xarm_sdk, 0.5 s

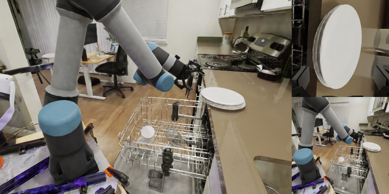R 610 -55 106, 63 -57 -53, 39 -36 85, 83. Camera -28 -493 375, 53 73 -44, 81 -59 0
arm.set_servo_cartesian([609.8, -54.9, 106.1, 122.1, 0.0, 48.0])
arm.set_gripper_position(832)

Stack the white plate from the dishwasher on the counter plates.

arm.set_servo_cartesian([607.8, -52.4, 119.1, 122.2, 0.0, 48.1])
arm.set_gripper_position(849)
